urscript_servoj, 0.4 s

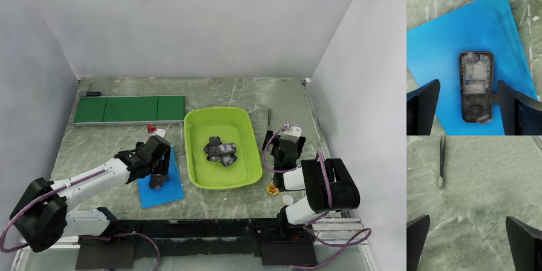R joints 3 87 11 59 19 2, 341 -340 63, 93 -28 -26, -27 -96 6, 88. L joints -42 71 39 -26 -22 -27, 234 160 72, 62 -4 -78, -13 -99 -5, 68. Camera -184 8 942, 53 -3 -85, -2 -100 2
servoj([0.0551, 1.5103, 0.1923, 1.0313, 0.3244, 0.0357]) # right
rq_move(0) # right
servoj([-0.7379, 1.2470, 0.6772, -0.4587, -0.3920, -0.4782]) # left
rq_move(58) # left

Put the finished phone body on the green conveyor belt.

servoj([-0.7784, 1.3195, 0.6224, -0.3354, -0.4486, -0.5516]) # left
rq_move(57) # left
